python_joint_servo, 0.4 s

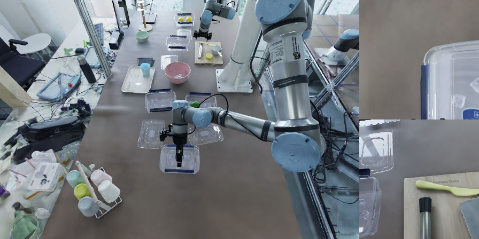R joints 16 -75 130 -132 92 172, 247 -353 140, 2 -51 -86, -99 10 -8, 88. L joints -50 -78 -109 -87 -96 -41, 388 746 111, -1 61 -79, 0 -79 -61, 33. Camera 368 1123 1015, 3 -59 -81, -100 -4 0
right.servo_j([0.277, -1.303, 2.271, -2.303, 1.611, 3.005])
right.gripper.move(0.088)
left.servo_j([-0.871, -1.370, -1.911, -1.527, -1.684, -0.714])
left.gripper.move(0.033)

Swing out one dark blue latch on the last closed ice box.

left.servo_j([-0.861, -1.373, -1.894, -1.541, -1.681, -0.721])
left.gripper.move(0.032)
